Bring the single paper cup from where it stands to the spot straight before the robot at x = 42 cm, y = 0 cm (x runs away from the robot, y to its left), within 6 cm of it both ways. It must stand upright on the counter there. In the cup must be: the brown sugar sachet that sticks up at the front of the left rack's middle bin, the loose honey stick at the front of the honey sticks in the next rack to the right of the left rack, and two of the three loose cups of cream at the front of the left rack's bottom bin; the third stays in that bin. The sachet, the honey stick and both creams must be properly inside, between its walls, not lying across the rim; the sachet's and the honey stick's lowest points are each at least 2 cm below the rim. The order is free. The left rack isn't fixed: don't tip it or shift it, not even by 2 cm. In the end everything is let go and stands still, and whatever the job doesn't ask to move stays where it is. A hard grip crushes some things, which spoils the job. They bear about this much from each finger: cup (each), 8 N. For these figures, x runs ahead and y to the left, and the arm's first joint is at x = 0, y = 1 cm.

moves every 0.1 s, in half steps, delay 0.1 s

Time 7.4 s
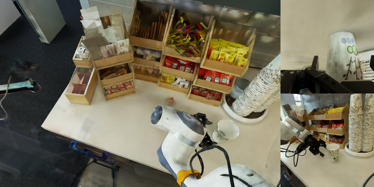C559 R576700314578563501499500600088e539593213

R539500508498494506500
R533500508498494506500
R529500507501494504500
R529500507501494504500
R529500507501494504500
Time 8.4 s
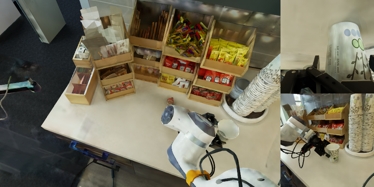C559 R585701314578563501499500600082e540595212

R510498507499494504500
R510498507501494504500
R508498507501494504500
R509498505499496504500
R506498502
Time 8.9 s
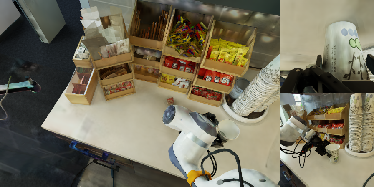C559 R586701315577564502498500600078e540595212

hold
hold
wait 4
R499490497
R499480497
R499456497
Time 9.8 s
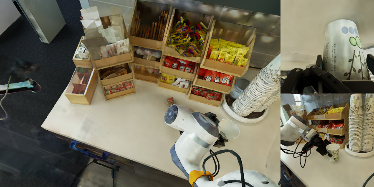C559 R586700315577564503496500600078e540595211

R497436497
R480422498500500500500
R463416497
R434440496498496499500
R413466492
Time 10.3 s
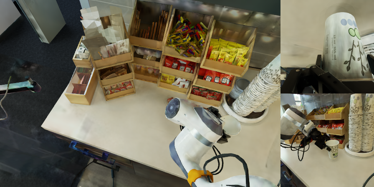C559 R584689317575565505495498600078e537593206

R401490488495496496500
R398500485495498494500
R398502483496500492500
R400500484498502493500
R429500484498504493500
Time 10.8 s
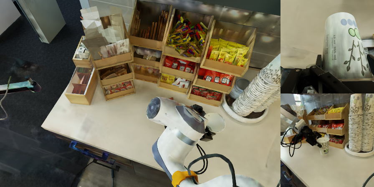C559 R566686319574567509489499599078e534591205

R428498488499504491500
R424500489499504491500
R411500491499502491500
R432498491499504491500
R430498491499504491500
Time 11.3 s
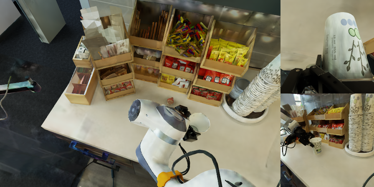C559 R551687319573567511486499599078e533589208

R428498490499504491500
R413498490499502489500
R434496490499504489500
R432498489499502489500
R430498491499504489500
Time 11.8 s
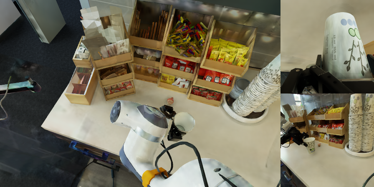C559 R537687320572568513483499599078e532587213

R418498489501502490500
R423514491501502490500
R438524489502504488500
R458530487500506487500
R481536488500506487500
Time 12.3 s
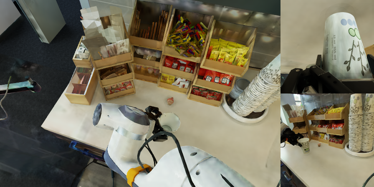C559 R523690320572568515480499598078e529585220

R495536490501506490500
R500534492502506492500
R504530495502506492500
R503524497504506493500
R503520499504504493500
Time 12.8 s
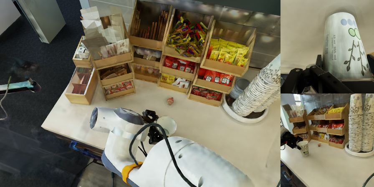C559 R521696319573567513481501598078e525583227

R503518503504504493500
R503518503504502493500
R505516504504502493500
R506508506507502492500
R506502506507502492500
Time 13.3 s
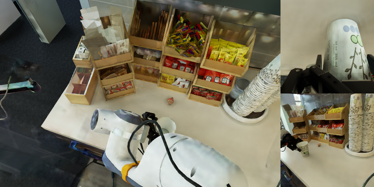C559 R520700318573567512482502598078e523582230

R506498508507502492500
R504498508506502494500
R504498508506502494500
R505498506504502493500
R505498506504502493500
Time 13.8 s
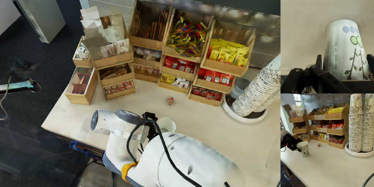C559 R520700318574566513482501598078e522581230

R503498503504500495500
R503498503
hold
hold
hold
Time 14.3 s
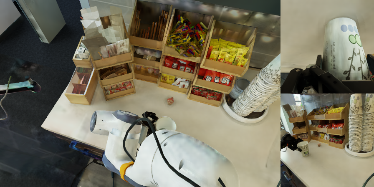C559 R521700319576564514482500598078e520580232

hold
hold
R499502497499500502510
R499500497499500502510
R499500497499500502507
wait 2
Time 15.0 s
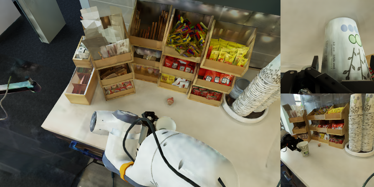C559 R521700319576564514482500598088e520580232

hold
hold
hold
hold
hold
R485496495
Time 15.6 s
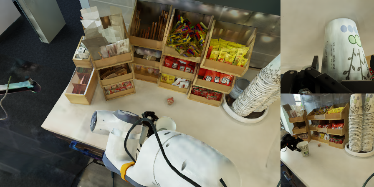C559 R521700319575565514483499599088e521581232

R467492492
R439486487
R417482483496500499500
R407478482497500497500
R409474497494486498500
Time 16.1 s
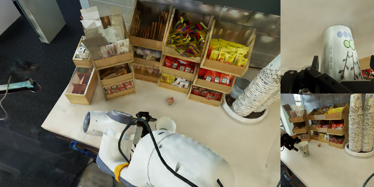C559 R513699319573566515480499598088e520580232

R415472511492476500500
R436474524487464502500
R451478531482458505500
R461482538481454507500
R465486544482452509500
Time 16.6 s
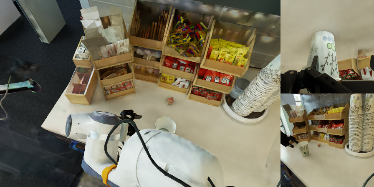C559 R499694323569568526462504592088e521581233

R467488546482450511500
R466488548481448513500
R466488548481448513500
R466486550482448511500
R466486550482448511500
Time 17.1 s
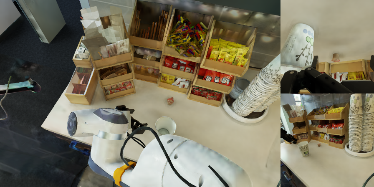C559 R493691331555574538435510575088e530586229

R465488552482448511500
R467490553482448511500
R466490554482448511500
R466490554482446511500
R466490554482446511500
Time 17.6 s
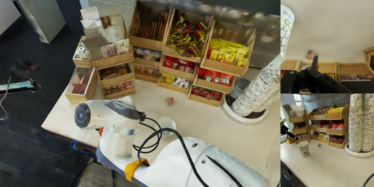C559 R488688340537581544414512550088e538593227

R462492553482446511500
R459494552482448511500
R452496552479448512500
R450496552479448512500
R450496554477446512500
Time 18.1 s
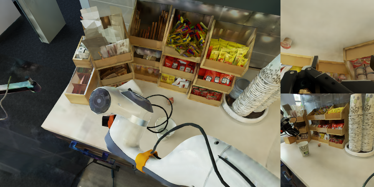C559 R483685349518587546402511519088e544600228

R450496552479448512500
R458500541482462509500
R462502536484466510500
R463504530485470508500
R466504527487472507500
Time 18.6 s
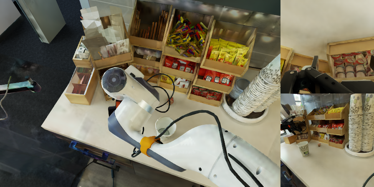C559 R479682356502591541401506492088e548606234

R469504526487474507500
R473508519488480505500
R474508517488482505500
R474508515489482503500
R474508515487482502500
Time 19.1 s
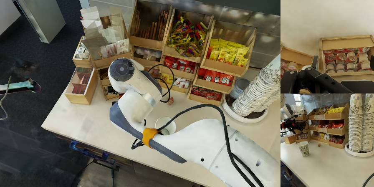C559 R476681360494592539402502479088e549610238

R476508516487484502500
R480510511487488500500
R482510505490492499500
R485512502490496499500
R485512500492496500500
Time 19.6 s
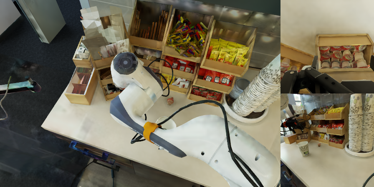C559 R475680363490593536404501472088e549612241

R486514498492498500500
R486514498492498500500
R487512500492498498500
R491506501494498498500
hold
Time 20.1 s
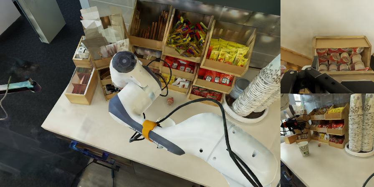C559 R473682362489594533404500471088e549612243

hold
R506500500
R507500498
R505500497
R503500497
R503500497
R503500497
R503500497
R503500497
R503500497
hold
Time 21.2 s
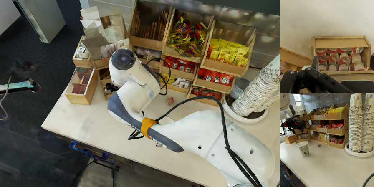C559 R473682363489594532404499471088e549612244

hold
hold
hold
hold
hold
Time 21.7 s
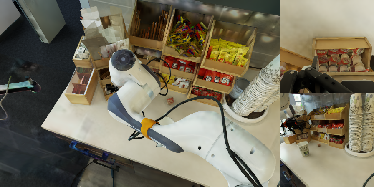C559 R473682362490594532404500471088e548612244

R497496501
R497496501
R495506509508500502460
R493516517513500504460
R484538537529500509460
R480558552542502513460
R473576561545504516460
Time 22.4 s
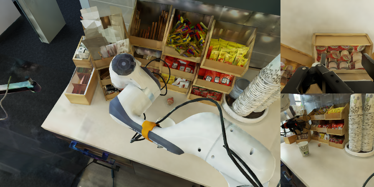C559 R472684365489591539405502470060e549613243

R468580557540502519469
R465560546528500517479
R461552544517500514488
R460544546511500512500
R463540551508502509500
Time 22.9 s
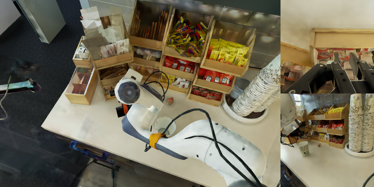C559 R471696372485581556405503470024e551619246

R469532545506502508500
R473532540504502508500
R475532532504502508500
R478532529504502508500
R477534526504500508500
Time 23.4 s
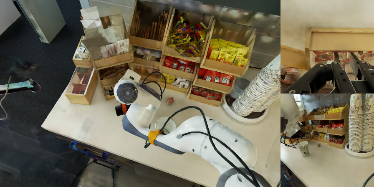C559 R469701376485580558404503471024e551622251

R478530524504500508500
R476530522502500507500
R478532518502502507500
R479534514502502507500
R479532512502502507500
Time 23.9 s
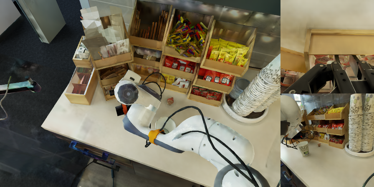C559 R469703378484580558405503470024e551624252

R480528511500502506500
R480528511500502506500
R479526508500502506500
R479526508500502506500
R479526508
